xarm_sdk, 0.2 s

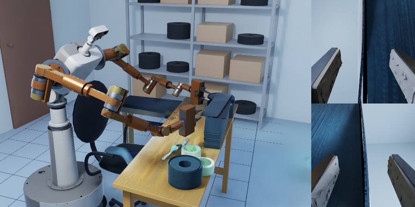R 717 13 187, 39 92 3, 1 -4 100, 36. L 704 324 190, 81 -59 -2, -2 0 -100, 36. Camera 1075 -1678 875, -32 88 -34, 94 34 0
right.set_servo_cartesian([716.7, 13.1, 187.0, 88.0, -1.4, 157.2])
right.set_gripper_position(364)
left.set_servo_cartesian([704.4, 324.2, 190.4, -91.1, -0.8, -126.2])
left.set_gripper_position(369)

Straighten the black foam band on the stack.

right.set_servo_cartesian([704.1, 13.3, 188.0, 87.3, -1.3, 157.3])
right.set_gripper_position(358)
left.set_servo_cartesian([704.6, 324.0, 190.5, -91.1, -0.8, -126.2])
left.set_gripper_position(367)
